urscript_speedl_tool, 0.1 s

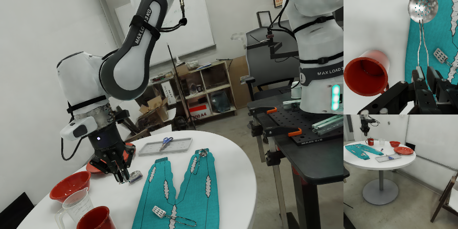R -237 289 480, -2 100 0, 100 2 3, 13. Camera 439, -10 30 95, 95 30 0

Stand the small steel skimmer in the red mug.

speedl(in_tool([-0.069, -0.084, -0.077, 0.05, -0.70, 0.18]), a=5)
rq_move(255)
